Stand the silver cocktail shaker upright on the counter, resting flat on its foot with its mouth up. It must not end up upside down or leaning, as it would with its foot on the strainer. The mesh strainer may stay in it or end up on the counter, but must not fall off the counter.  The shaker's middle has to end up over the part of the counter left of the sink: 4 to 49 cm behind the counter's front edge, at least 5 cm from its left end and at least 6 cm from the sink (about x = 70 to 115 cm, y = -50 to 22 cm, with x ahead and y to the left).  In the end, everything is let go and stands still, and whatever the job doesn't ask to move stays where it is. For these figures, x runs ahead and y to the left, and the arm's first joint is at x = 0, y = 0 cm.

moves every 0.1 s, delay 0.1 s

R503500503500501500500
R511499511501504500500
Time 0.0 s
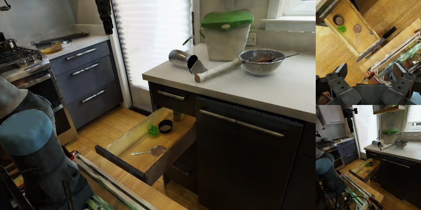C531 R460534420501600501517500401085

R524498523503508501500
R537498537505512501500
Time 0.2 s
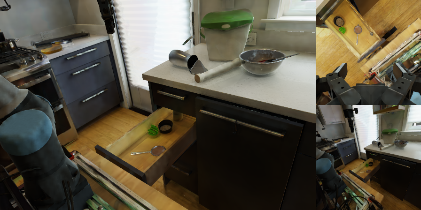C531 R463533422501600501514501401085

R549500549507516502500
R558505561508519502500
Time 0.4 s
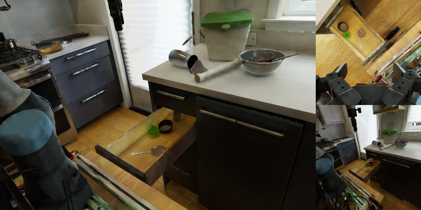C531 R470533429500600505506505400085

R565511571508522504500
R569519579509524505500
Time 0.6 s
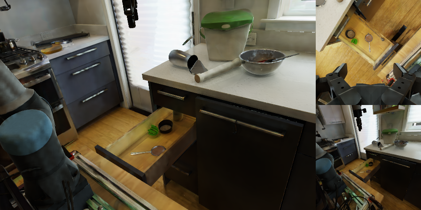C531 R481534440500600510494510401085

R570527585509525507500
R569536588509526507500
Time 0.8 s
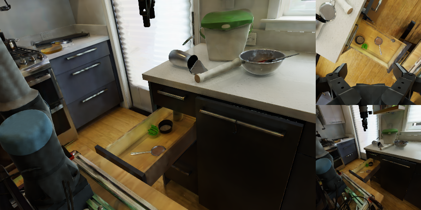C531 R493537455499599516478515404085

R565545591509525509500
R559553589509525509500
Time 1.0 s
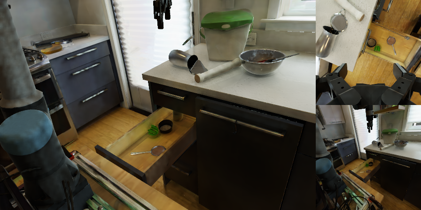C531 R506543471497598522462519409085

R552559586508523510500
R544563580507522511500
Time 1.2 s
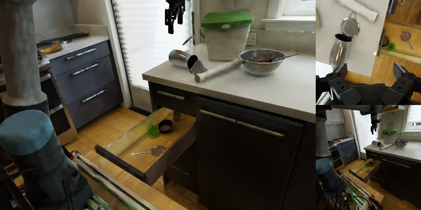C531 R516553487495596528448522418085

R536563572506519511500
R527559561505516510500
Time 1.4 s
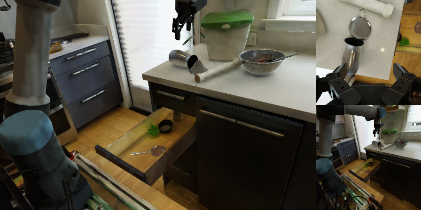C531 R524564501493594533436521426085

R519552550504513508500
R512541537503510507500
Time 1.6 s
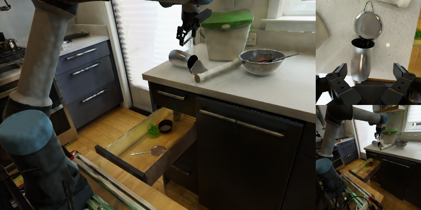C531 R529574512491593537428519434085

R506527523502506505500
R502513510500503502500
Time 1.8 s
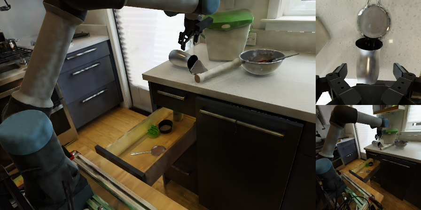C531 R532580518490592539423518439085

R499505503
R499503501
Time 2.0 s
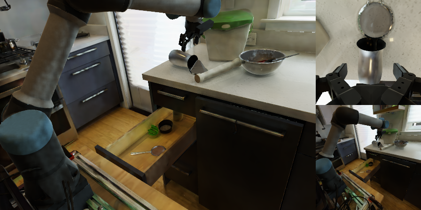C531 R532582519490591539422517440085

R498502500
R498502500
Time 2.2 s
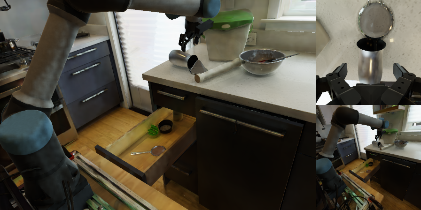C531 R532582520490592539422517440085

R499502500
hold
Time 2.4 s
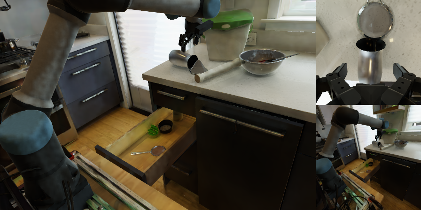C531 R532583520490592539422517440085

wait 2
R499522508500501501500
R496563523500503501500
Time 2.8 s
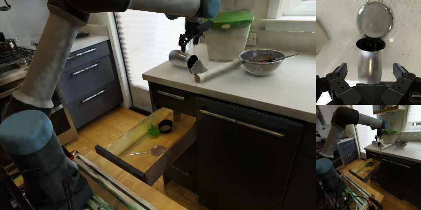C531 R532583520490592539422517440085

R494581528500504501500
R494556518
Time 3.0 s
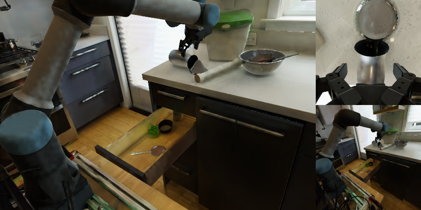C531 R531595524490591539421517442085

R497519504
R499502499
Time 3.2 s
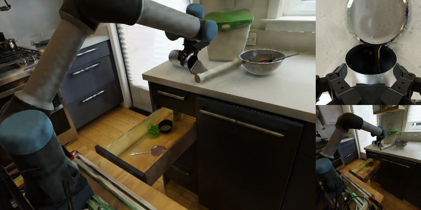C531 R530604527491591540420517443085

hold
hold
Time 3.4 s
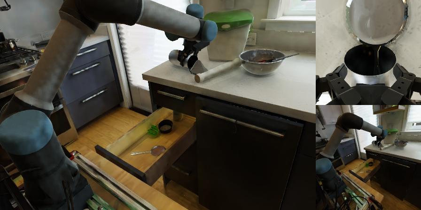C531 R530604527491591539420516443085

hold
R500501500500500500460
R500500500500500500460
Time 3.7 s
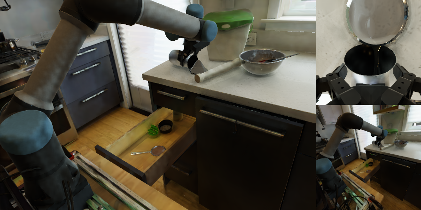C531 R530604527491591539420516443085

R500500500500500500460
R500501499500500500460
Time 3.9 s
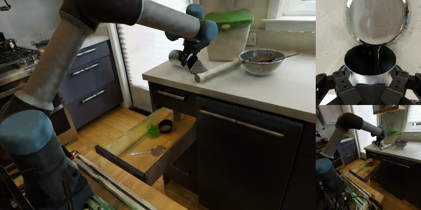C531 R530604527491591539420517443069

R500501499500500500460
R500501500500500500460
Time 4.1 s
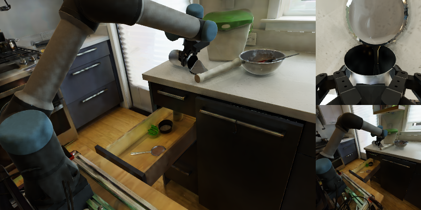C531 R530604527491591540420517443068

R500501500500500500460
hold
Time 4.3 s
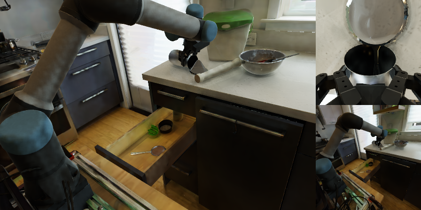C531 R530604527491591540420517443068

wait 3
R498498502506500505490
R497494504513500510490
R496492505519500513490
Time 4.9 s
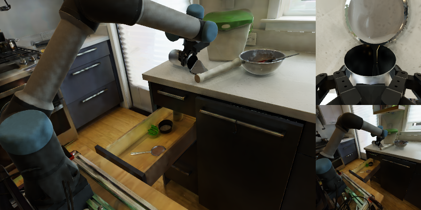C531 R530604528488589543419516444068

R497491505519500513490
R498494503512500508490
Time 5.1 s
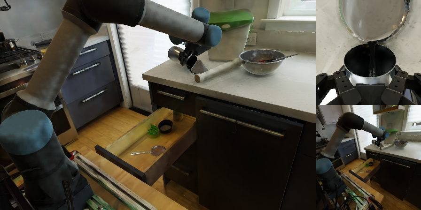C531 R529602528481582553418516445068

R500496502505500503490
hold
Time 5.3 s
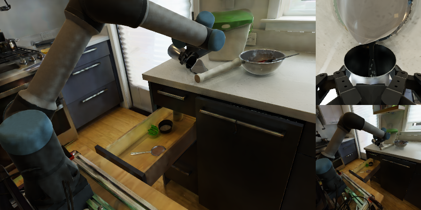C531 R528601529476577559417515447068

R501498501
R501498501
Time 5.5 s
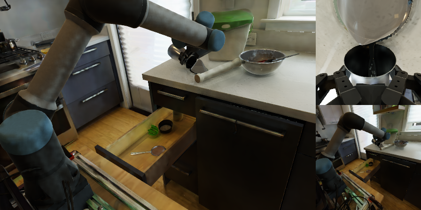C531 R528602529477578559417515447068

R501498501
R501498501
R501498501
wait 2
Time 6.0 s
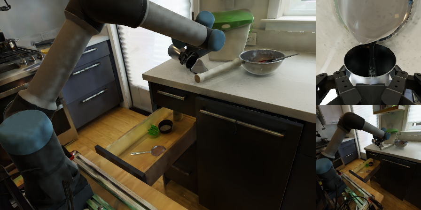C531 R529601529477577559417516447068

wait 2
R490500518
R464500556
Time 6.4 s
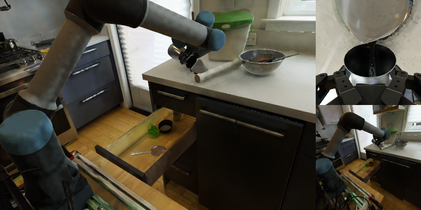C531 R529601530477577559417516447068

R438500590
R436501584
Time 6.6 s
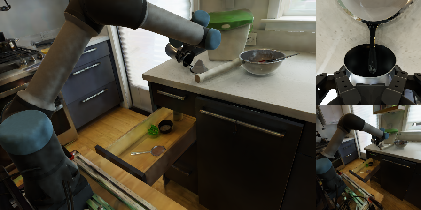C531 R522601540477577559417516447068

R463502546
R488503512
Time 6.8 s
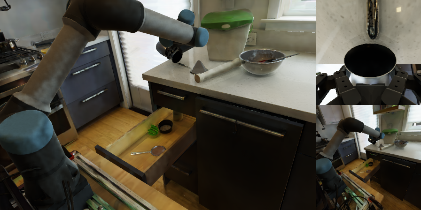C531 R510600555477577559417516447068

R500503500
R500503499
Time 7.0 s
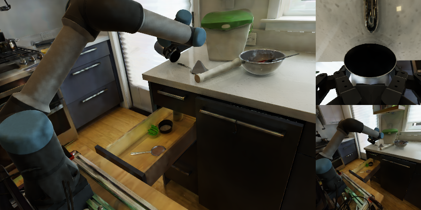C531 R509600557477577559417516447068

hold
hold
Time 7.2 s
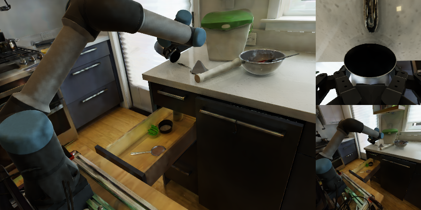C531 R509601557477577559417516447068

hold
R498497496496499496490
R496492492492498491490
R494486488487497486490
